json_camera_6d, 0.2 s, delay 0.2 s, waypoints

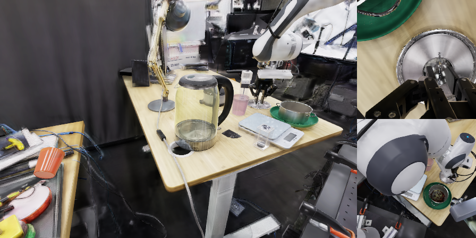R 416 -93 891, 1 87 49, -99 -5 11, 24. Camera 388, -1 -87 -49
{"arm": {"position": [0.416, -0.093, 0.891], "rotation": [-0.121, 0.492, -0.862, -0.993, -0.048, 0.112], "gripper": 0.024}}

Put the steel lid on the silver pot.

{"arm": {"position": [0.417, -0.093, 0.891], "rotation": [-0.129, 0.491, -0.861, -0.992, -0.053, 0.119], "gripper": 0.000}}
